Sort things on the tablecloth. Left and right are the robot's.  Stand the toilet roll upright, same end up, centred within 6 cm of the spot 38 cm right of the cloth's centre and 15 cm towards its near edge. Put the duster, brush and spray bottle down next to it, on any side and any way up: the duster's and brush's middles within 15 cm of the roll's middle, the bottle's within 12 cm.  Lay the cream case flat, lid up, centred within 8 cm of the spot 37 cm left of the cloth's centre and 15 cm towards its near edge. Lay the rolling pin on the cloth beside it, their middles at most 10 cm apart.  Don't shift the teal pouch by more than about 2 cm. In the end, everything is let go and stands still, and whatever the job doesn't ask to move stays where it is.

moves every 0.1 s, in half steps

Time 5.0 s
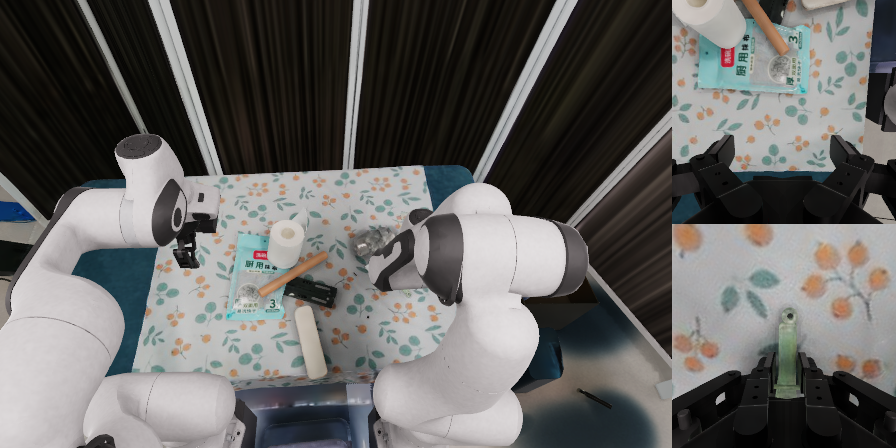C556 R555769379500600500420500440020e557614316 L427698365501600502504502400085e429615245

R500500500500500500480
R500500500500500500480
R500500500500500500480
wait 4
R500478500
R500454500
R508420485500494500490
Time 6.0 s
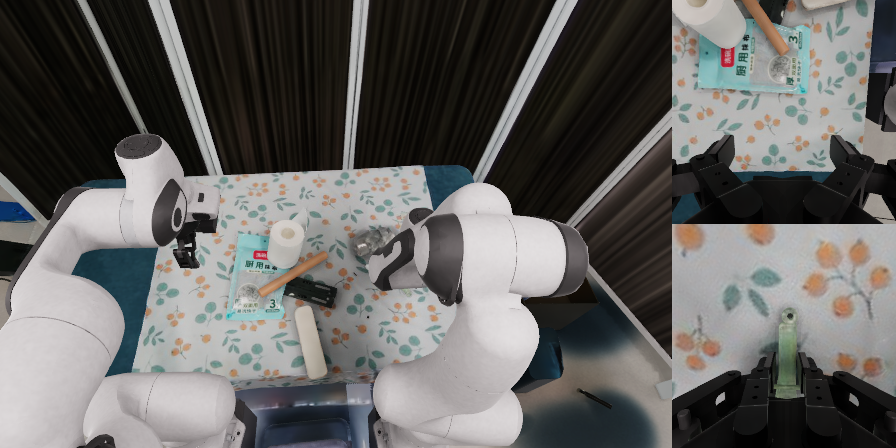C556 R555769380500600500420500440020e557613315 L427698365501600502504502400085e429615245

R515388467500490500490
R531396437500482500490
R544418406502478500490
R540476402502482500490
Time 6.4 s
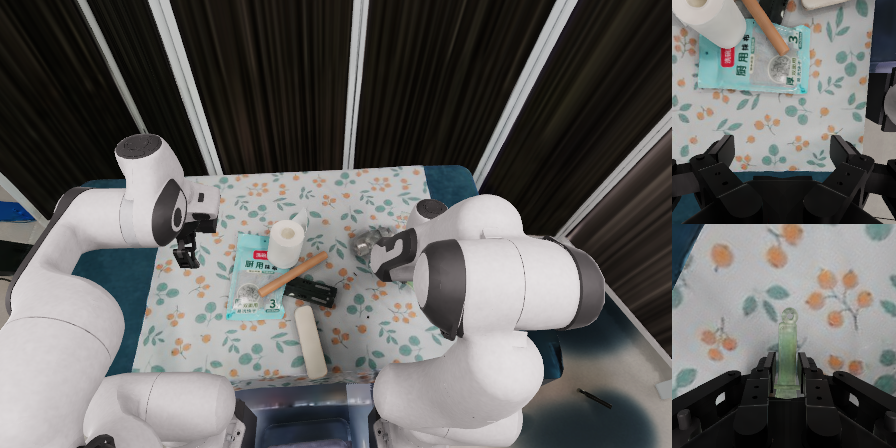C556 R559758376501600499425500433020e554609303 L427698365501600502504502400085e429615245

R533526411502486502490
R520552440502492502490
R512564465
R508556483
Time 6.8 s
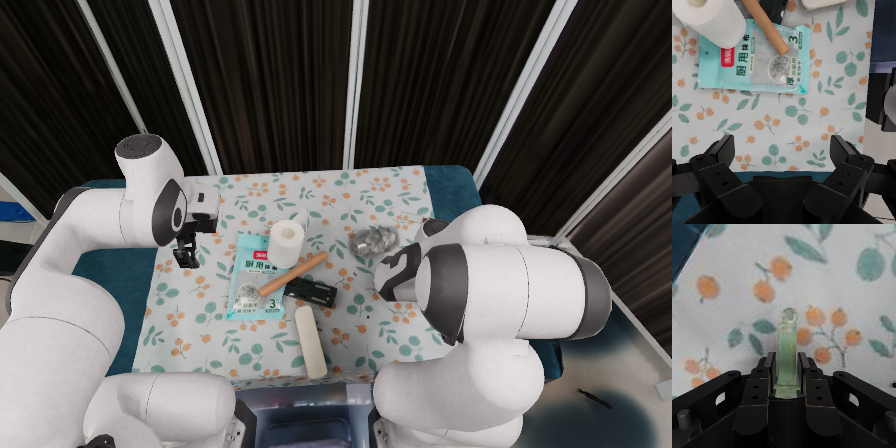C556 R561763367501600501428501430020e555609302 L427698365501600502504502400085e429615245

R507550493
R507532495
R508518499
R508506503
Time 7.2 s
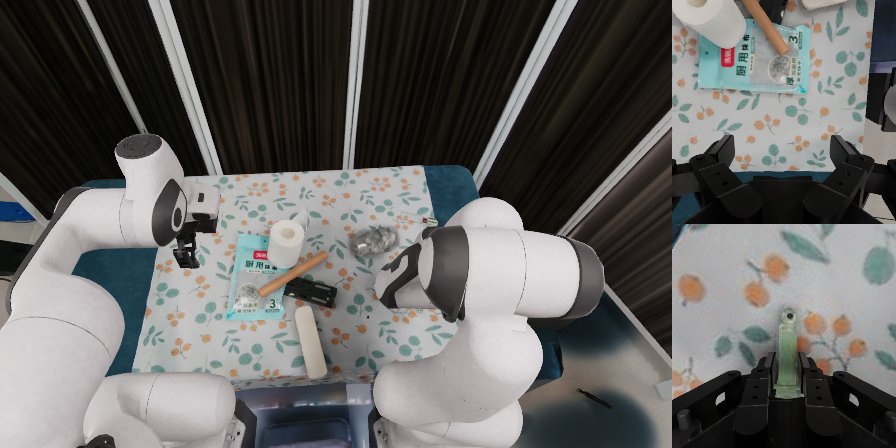C556 R561769366500600500429500429020e557611309 L427698365501600502504502400085e429615245

R508500503
R508498503
R508498501
R508498499
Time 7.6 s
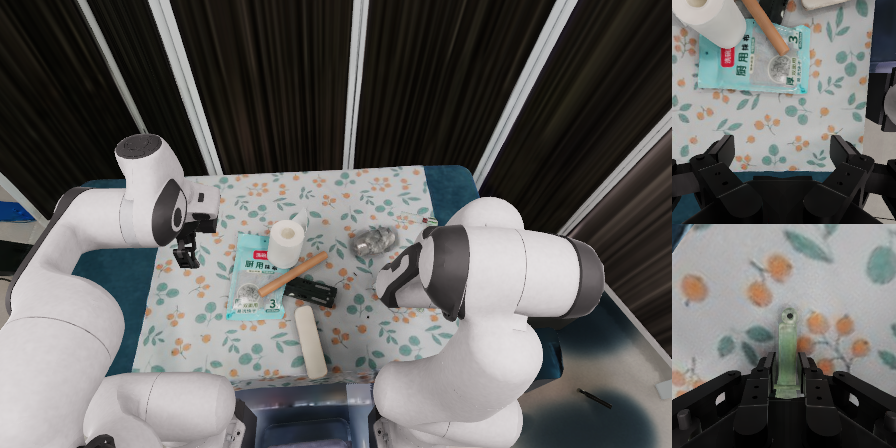C556 R562769367500600500429500430020e557611309 L427698365501600502504502400085e429615245

R504498498
hold
hold
R496500500
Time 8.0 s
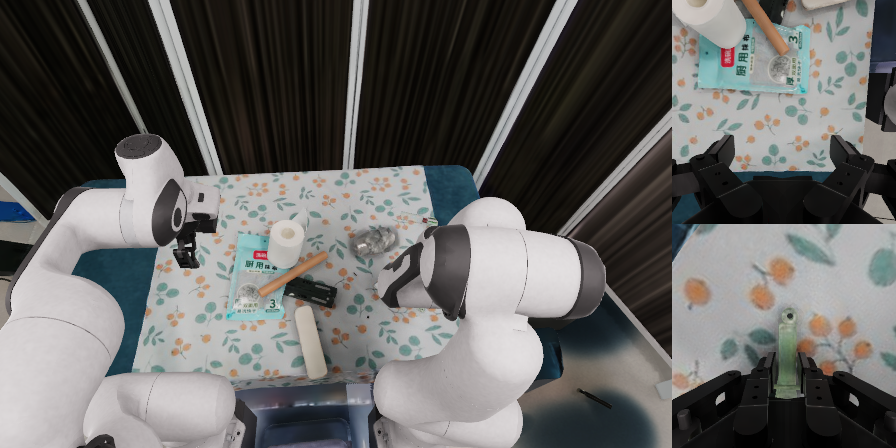C556 R562769367500600500428500430020e558611309 L427698365501600502504502400085e429615245

hold
hold
hold
hold
R500500498500500500538
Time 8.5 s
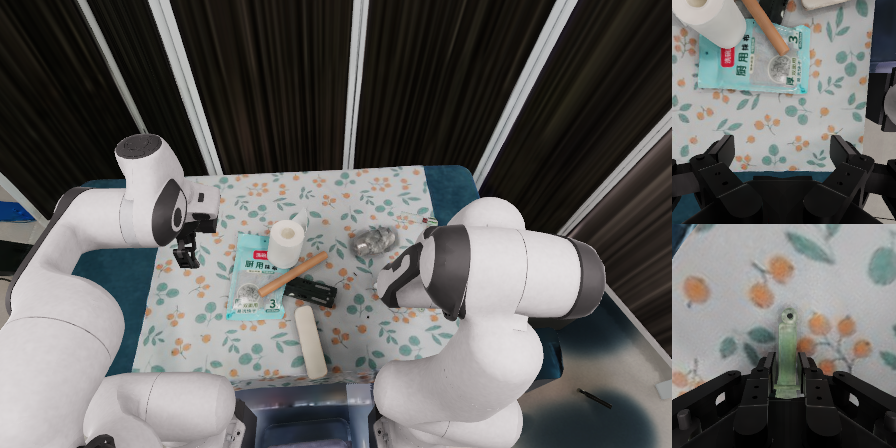C556 R562769367500600500429500430020e557611309 L427698365501600502504502400085e429615245

R500500498500500500538
R500500498500500500538
R500500498500500500528
R500500498500500500516
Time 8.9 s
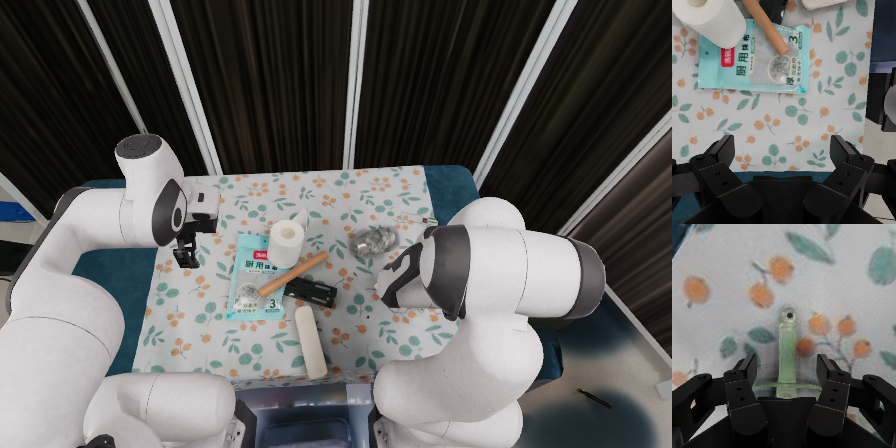C556 R562769367500600500429500430056e557611309 L427698365501600502504502400085e429615245

hold
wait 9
R500476500
R500456500
R503420512
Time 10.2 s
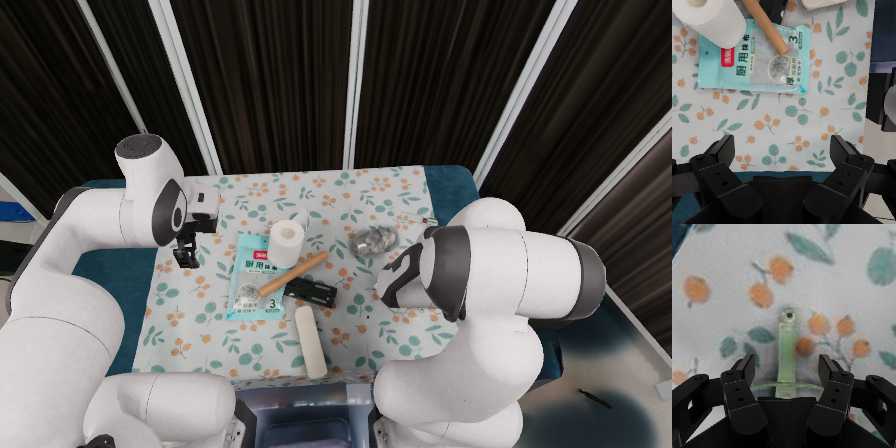C556 R562768367500600500429500430058e557610307 L427698365501600502504502400085e429615245

R506388525498498500500
R511382569500490500500
R515386608502482502500
R516410642502476504500
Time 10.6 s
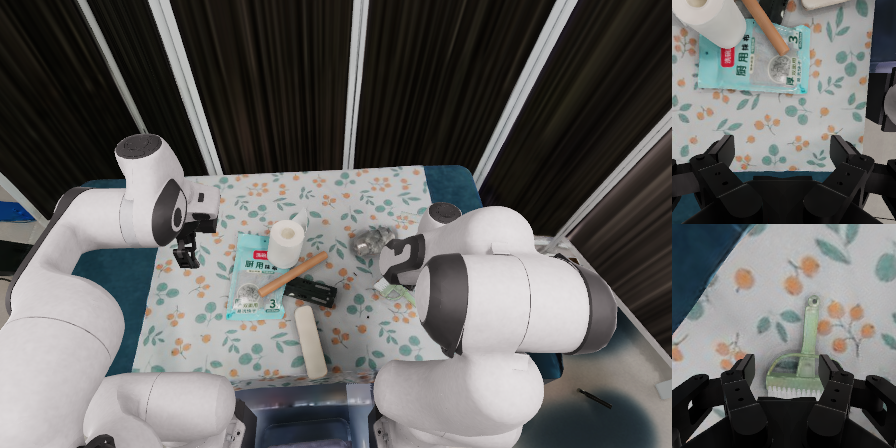C556 R565753376503600501433503426058e554608298 L427698365501600502504502400085e429615245

R518434659497470506500
R521460669495468506500
R522482677493466505500
R526506684491466505500
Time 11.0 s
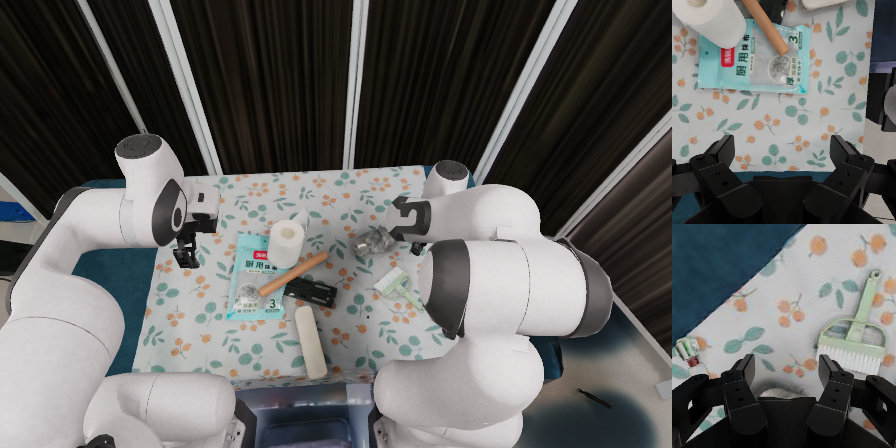C556 R568743399502600504446504416058e556610305 L427698365501600502504502400085e429615245

R527520686492464503500
R528530684492466503500
R528534678492466503500
R521548649492474501500
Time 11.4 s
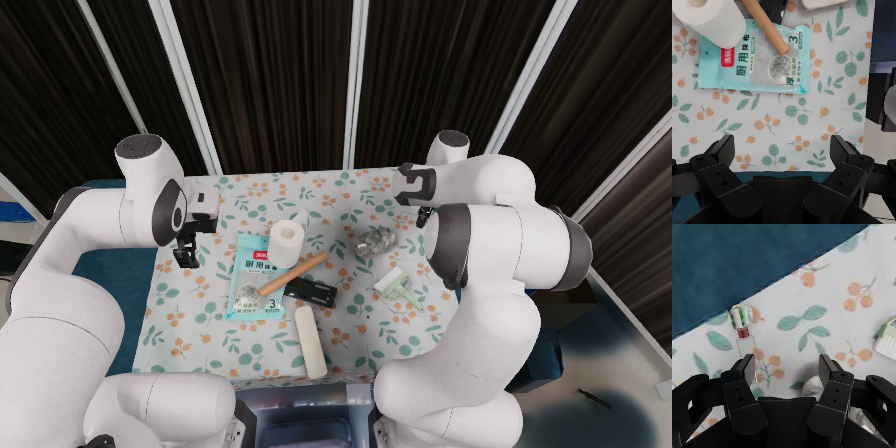C556 R573745423501600502460502408058e562618323 L427698365501600502504502400085e429615245

R516558622494480501500
R508560581494486501500
R499556550494490499500
R495534528494494499500
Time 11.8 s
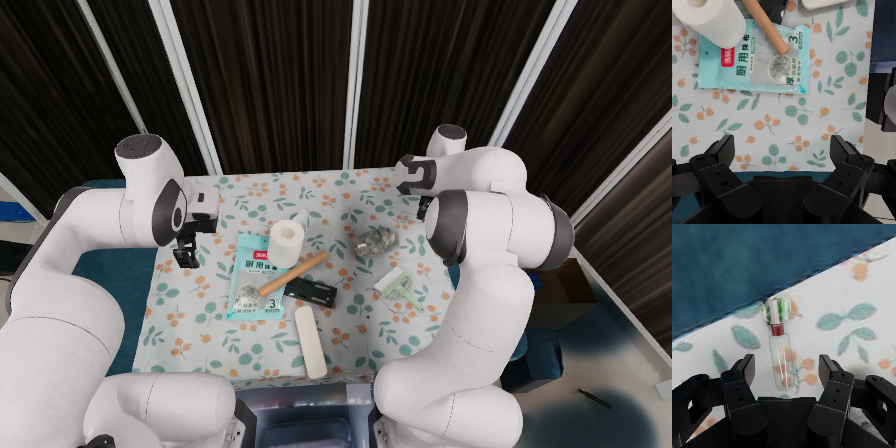C556 R576754435500600501465501406058e566627335 L427698365501600502504502400085e429615245

R492512517496494500500
R493498513
R493492511
R491492509
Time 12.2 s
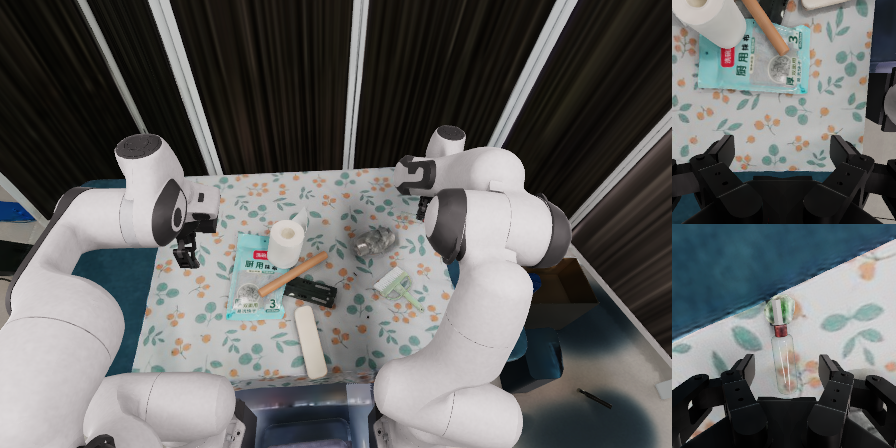C556 R576756436500600501465501406058e566628337 L427698365501600502504502400085e429615245

R491494509
R491494507
R491498505
R494500503
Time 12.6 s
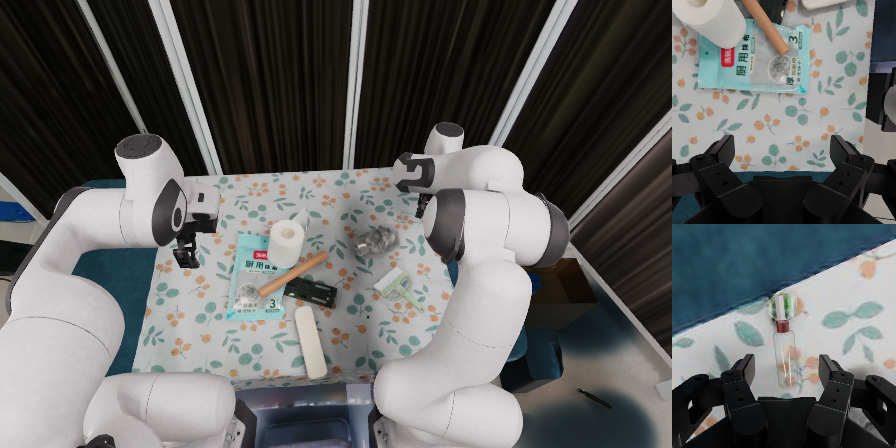C556 R575754436500600500467500406058e565628337 L427698365501600502504502400085e429615245

R498504502
R502506500
R502504500
hold
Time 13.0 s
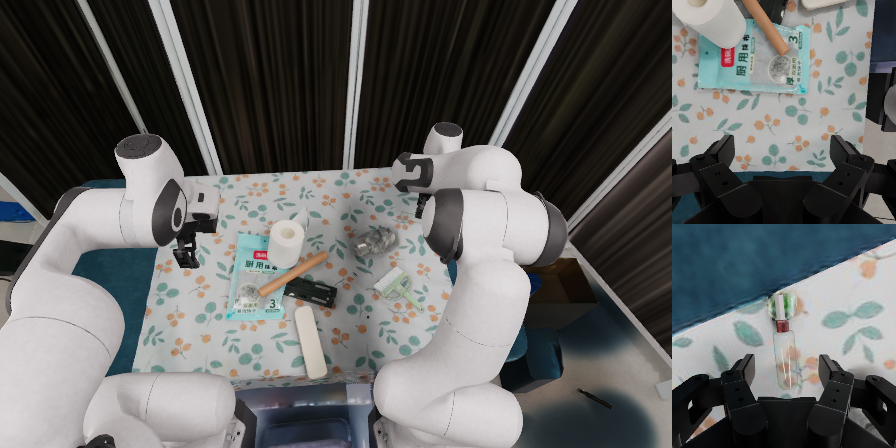C556 R575755436500600499467499406058e565629338 L427698365501600502504502400085e429615245

hold
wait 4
R496520502500494500500
R496538504500488500500
R495558506502486500500
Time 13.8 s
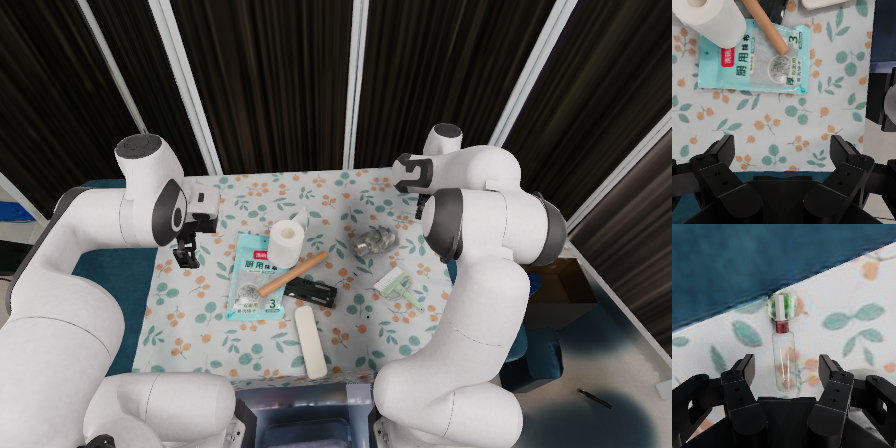C556 R574757436500600499470499405058e565630339 L427698365501600502504502400085e429615245

R497572508502488500500
R499570508502492500500
R501562508
R503546510
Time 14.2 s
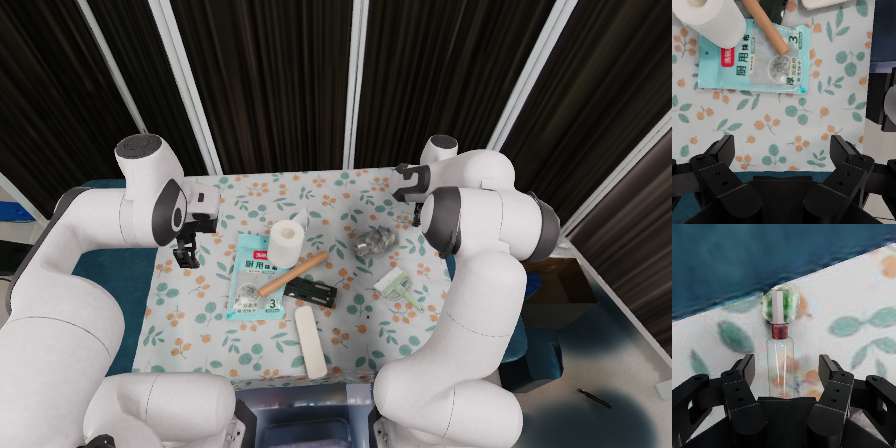C556 R574767436499600498474498404058e566634342 L427698365501600502504502400085e429615245

R505532511
R505516511
R505506509
R505502509
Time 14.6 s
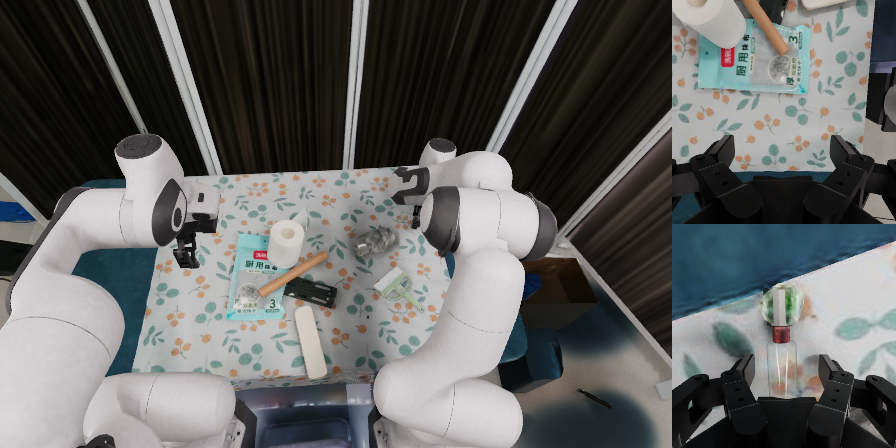C556 R574770436499600498474498404058e567636344 L427698365501600502504502400085e429615245

R505500507
R505500507
R506502505
R504502504
R502502502
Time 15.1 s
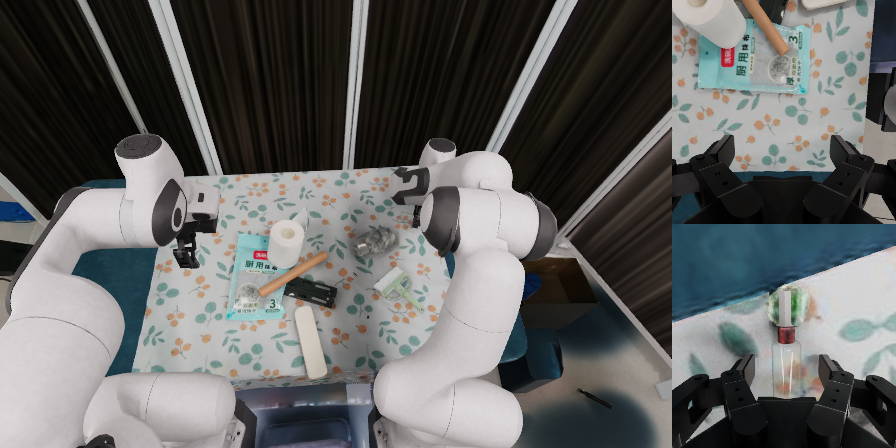C556 R574769437499600499475499403058e567636344 L427698365501600502504502400085e429615245

hold
hold
hold
hold
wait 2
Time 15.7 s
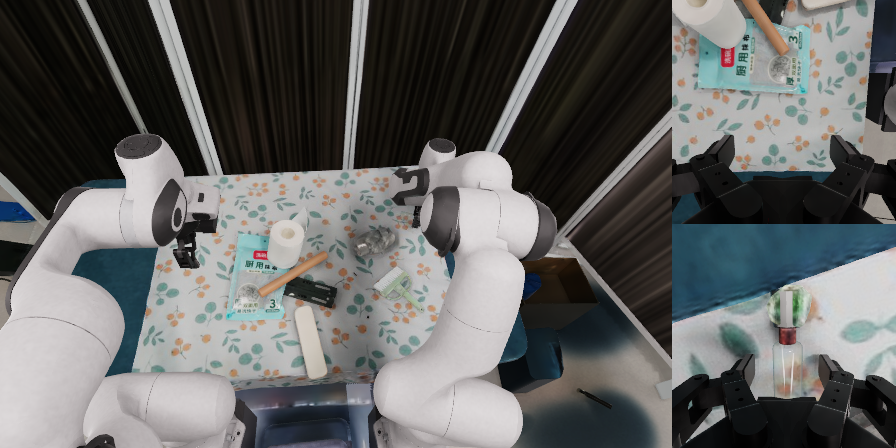C556 R574770437500600499475499403058e567636344 L427698365501600502504502400085e429615245

R500500498500502498460
R500500498500502498460
R500500498500502500460
R498500498500502500460
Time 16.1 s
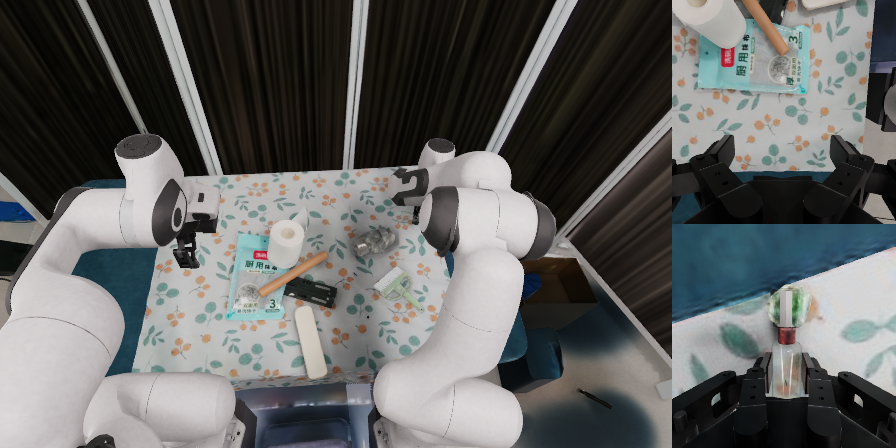C556 R574770437500600500474500403025e567636344 L427698365501600502504502400085e429615245

R500500498500502500474
R500500498500500500475
R500500498500500500475
R500500498500500500475
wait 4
R500474498
R500450498
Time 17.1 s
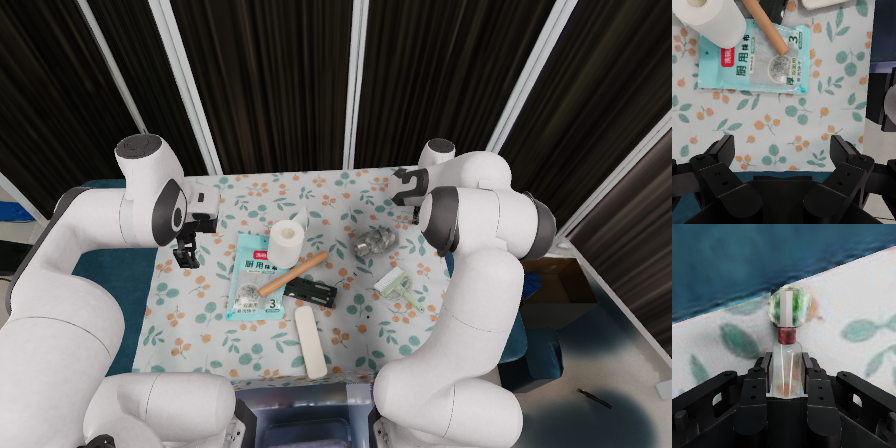C556 R574770438500600500474500403025e566636344 L427698365501600502504502400085e429615245

R500416478500496500490
R502384458500492500490
R504386400498480502490
R507398350498466502490
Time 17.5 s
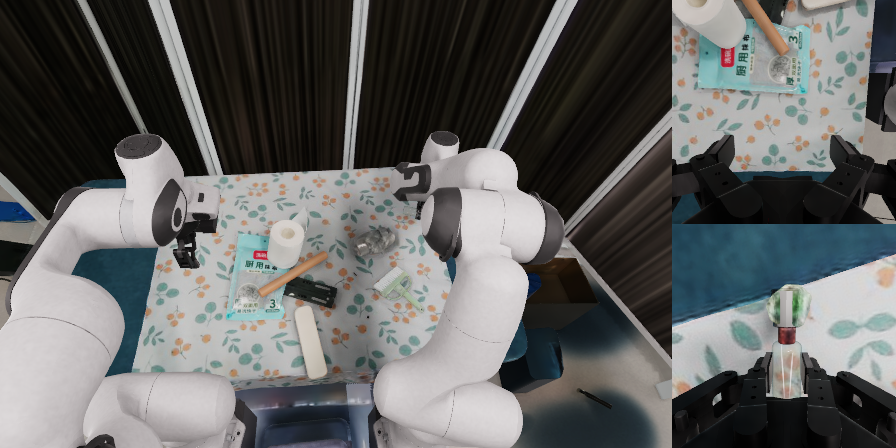C556 R575759434502600501478501402025e565629337 L427698365501600502504502400085e429615245

R509430310496458504490
R509456290498454504490
R506482302500458504490
R500500319501462506490
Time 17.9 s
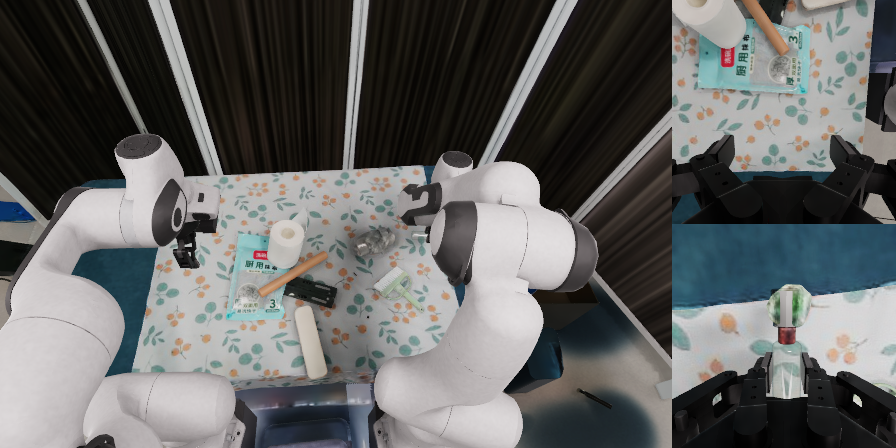C556 R578755408503600499500499400025e564617321 L427698365501600502504502400085e429615245

R495528367501474506490
R493550411501482506490
R492560455501490506490
R496562483502494504490
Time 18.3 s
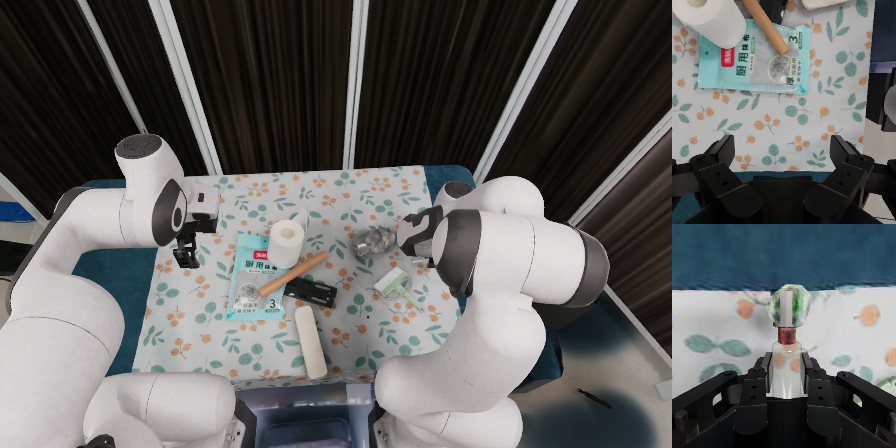C556 R577762392502600499508499400025e563614316 L427698365501600502504502400085e429615245

R502554502
R507548509
R507532511
R507518513
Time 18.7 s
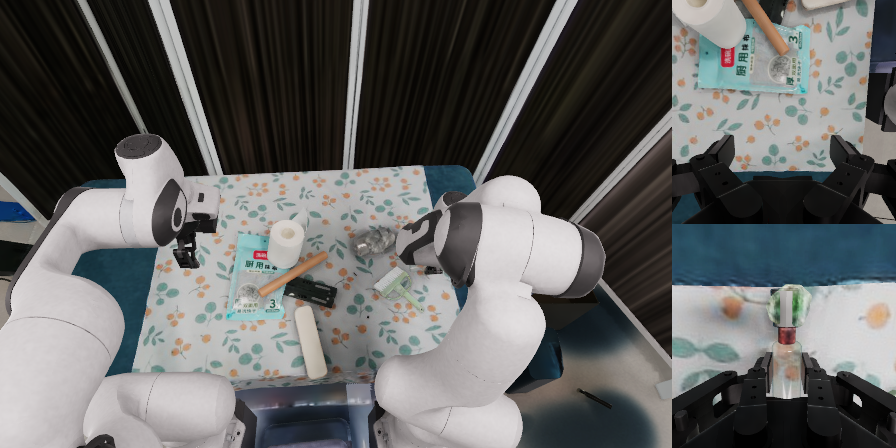C556 R577768391500600500509500400025e565617321 L427698365501600502504502400085e429615245

R507508515
R506502517
R506500517
R507502515
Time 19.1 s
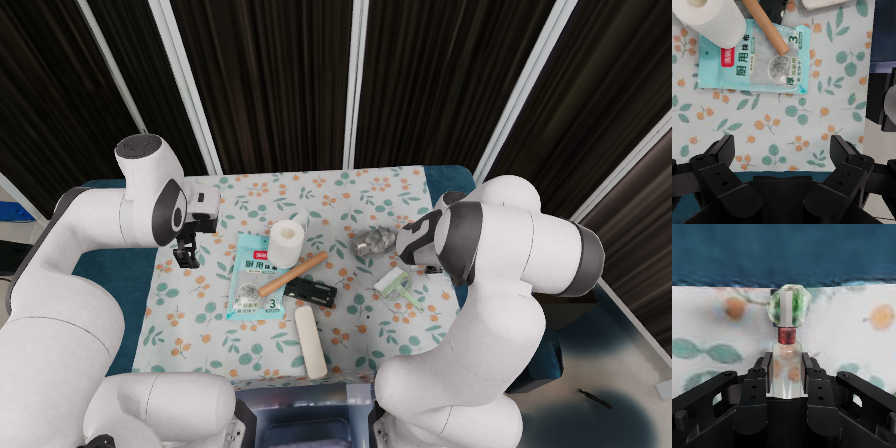C556 R577768392501600501509500400025e565617321 L427698365501600502504502400085e429615245

R505504509
R504506502
R502504498
hold
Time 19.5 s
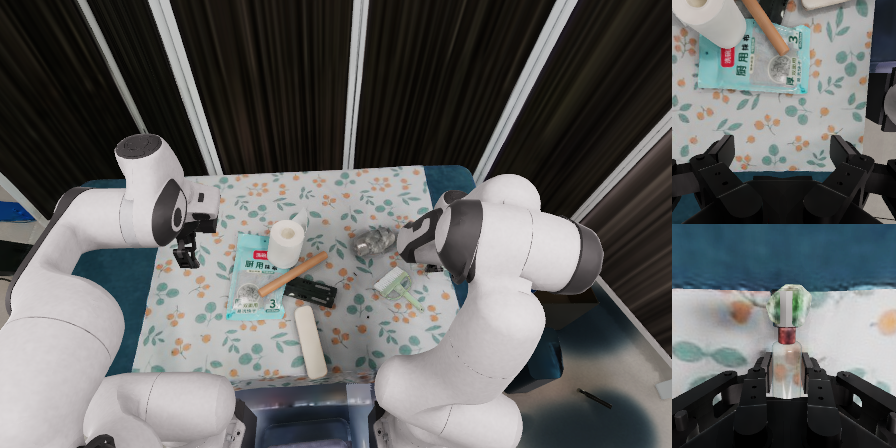C556 R578769393500600500510500400025e566618322 L427698365501600502504502400085e429615245

hold
R500496498
R500496498
R498496498
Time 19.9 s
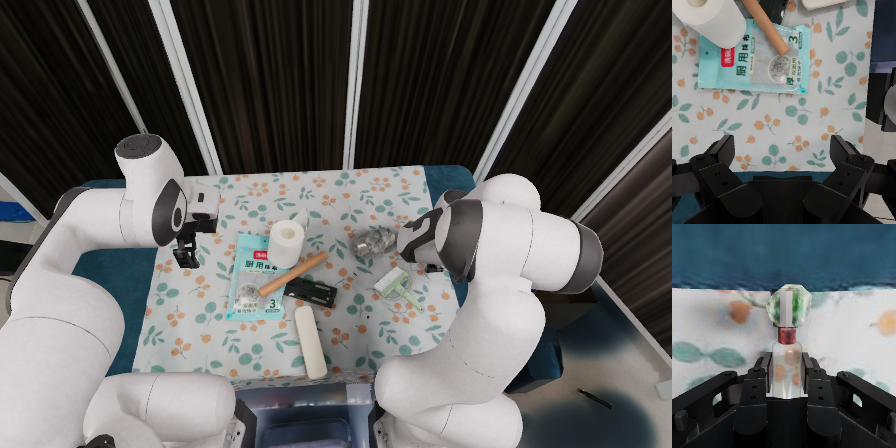C556 R578769393500600500510500400025e566618323 L427698365501600502504502400085e429615245

R498496498
R498496498
R498496498
R498496498
R498496498
R498496498
R498496498
R498496498
R498496498
R498496498
R498496498
R498496498500500500540
R498496498500500500540
R500496498500500500540
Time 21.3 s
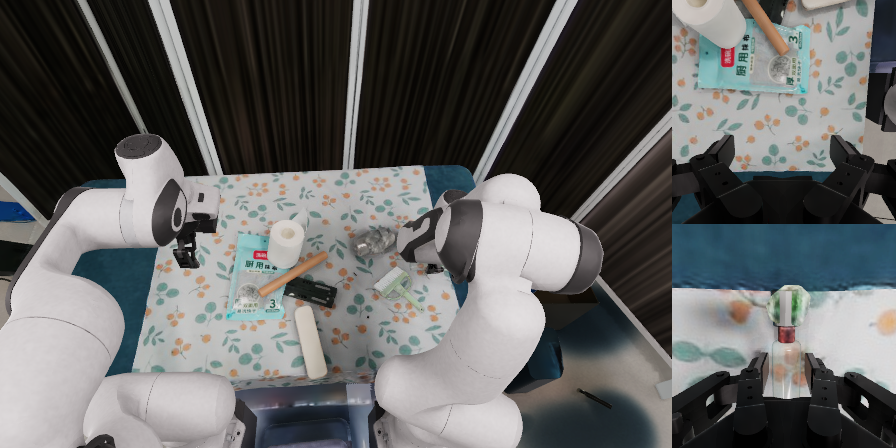C556 R578769393500600500510500401040e566618322 L427698365501600502504502400085e429615245

R500498498500500500540
R500500498500500500539
R500500498500500500526
R498502498500500500514
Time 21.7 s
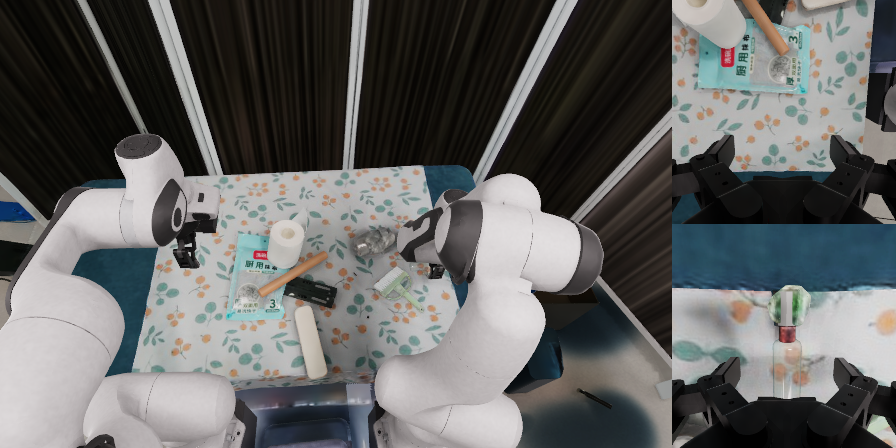C556 R578768393500600500510500401084e566618322 L427698365501600502504502400085e429615245

hold
hold
hold
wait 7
R500474500
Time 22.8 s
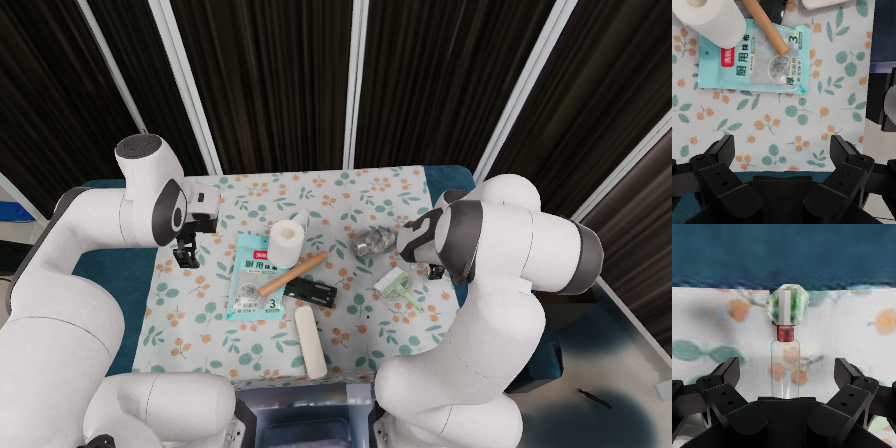C556 R577768393500600500510499401085e565617321 L427698365501600502504502400085e429615245

R500448500
R487412511500496500500
R474384517500492502500
R435388548500476502500
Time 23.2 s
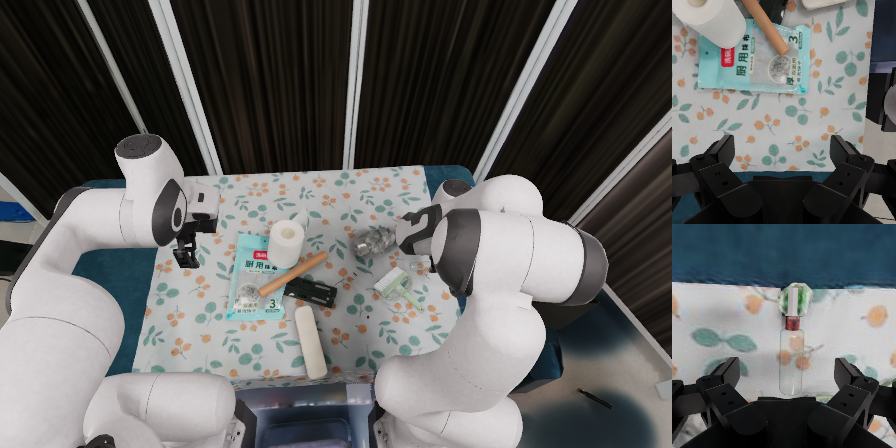C556 R576758395502600500514500401085e562614316 L427698365501600502504502400085e429615245

R400404578500460504500
R371440602499450506500
R354474616497446508500
R371516608495454508500
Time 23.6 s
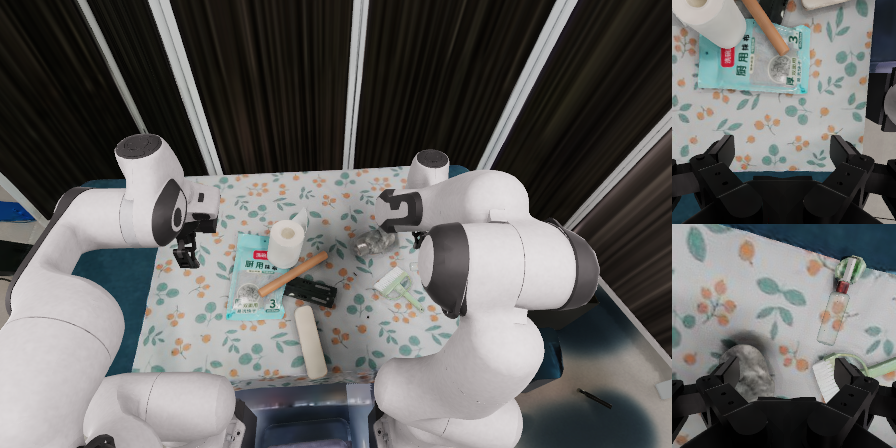C556 R558745407503600503537501407085e557612312 L427698365501600502504502400085e429615245

R394552598493460507500
R438578574493474505500
R472590554492484503500
R494574536494492503500
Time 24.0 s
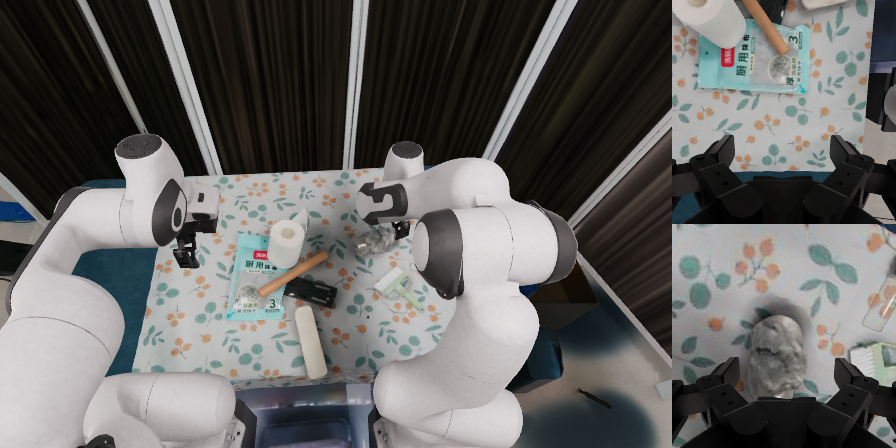C556 R547750415501600501549500413085e557616321 L427698365501600502504502400085e429615245

R503552530496496504500
R503532526
R504520524
R504516521
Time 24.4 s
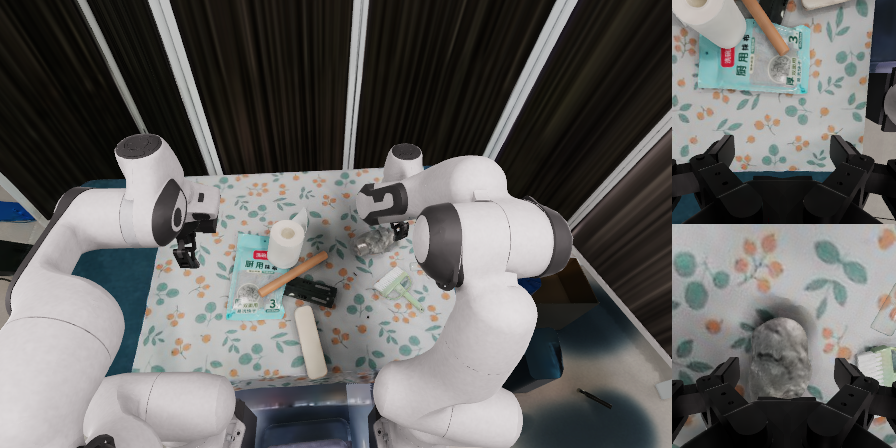C556 R547753416500600500550500413085e558618325 L427698365501600502504502400085e429615245

R504518519
R504518517
R503518512
R501514508
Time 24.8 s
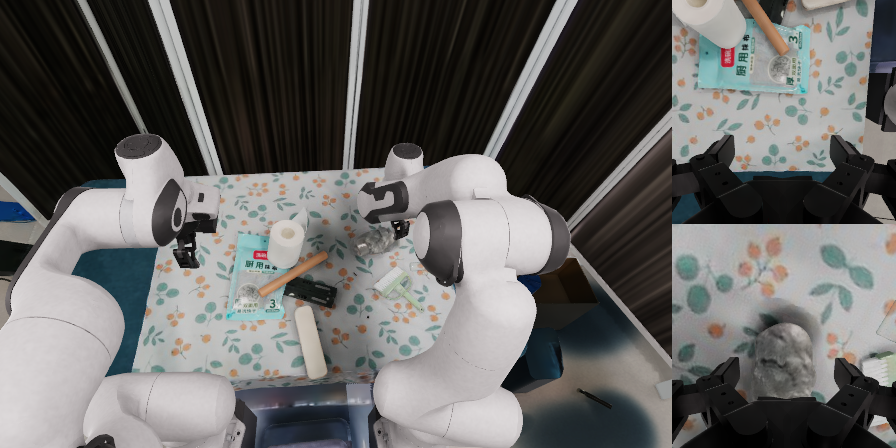C556 R547755418500600500550500414085e558620327 L427698365501600502504502400085e429615245

R500506504
hold
R498494500
R498492498
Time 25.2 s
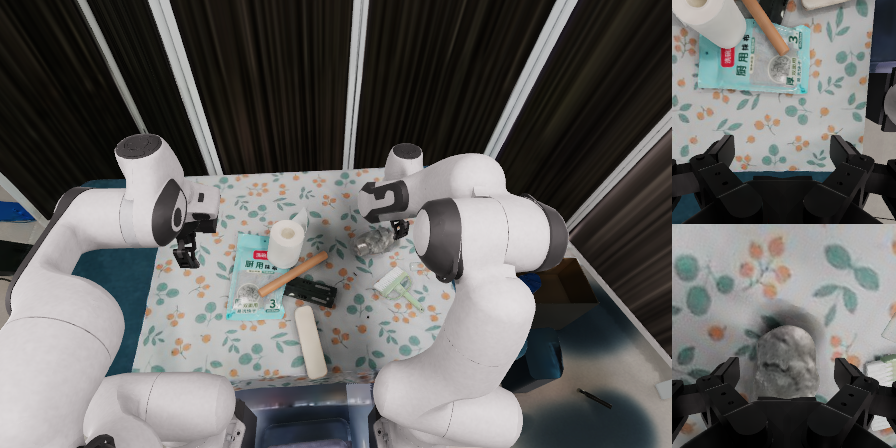C556 R547756419500600499550500414085e559621328 L427698365501600502504502400085e429615245

R498494496
R498494496
R501494494
R501494494
R503494494
R503494494
R503494494
R503494494
R501496494
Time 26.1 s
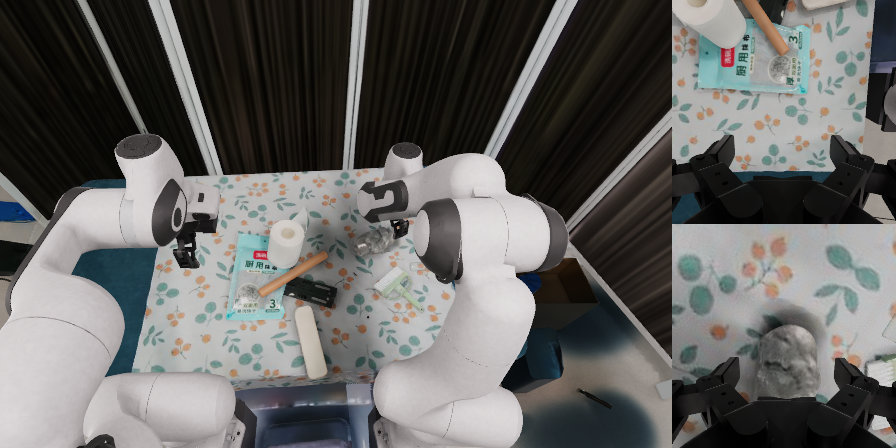C556 R547756419500600500551500414085e559620328 L427698365501600502504502400085e429615245

R501498494
R501500494
hold
hold
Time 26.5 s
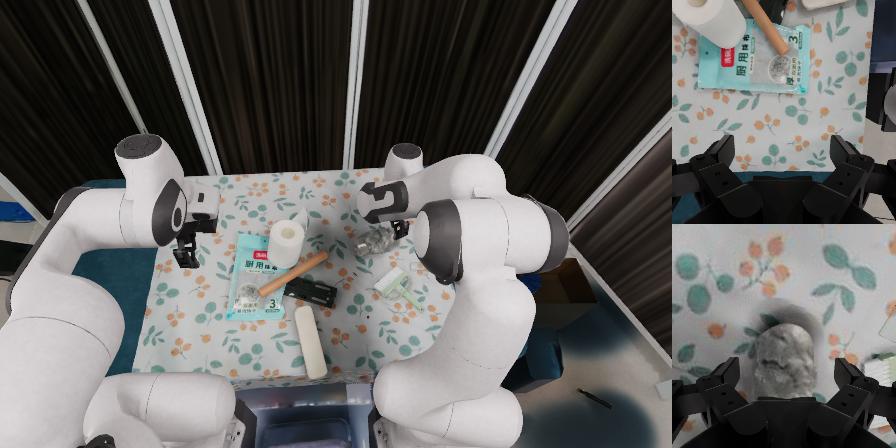C556 R547755418500600499551500414085e558620328 L427698365501600502504502400085e429615245

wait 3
R498522504
R497542506
R497564506
R495582506
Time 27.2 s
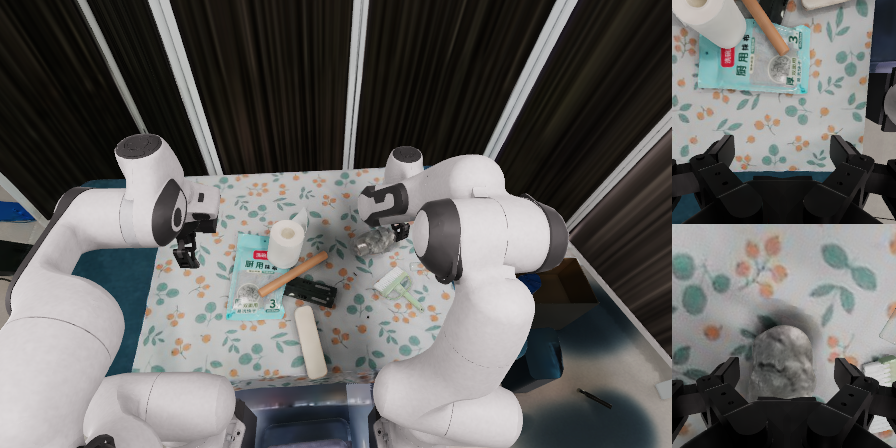C556 R548758417500600500551500414085e559621329 L427698365501600502504502400085e429615245

R493586509
R493584511
R493568513
R494554516
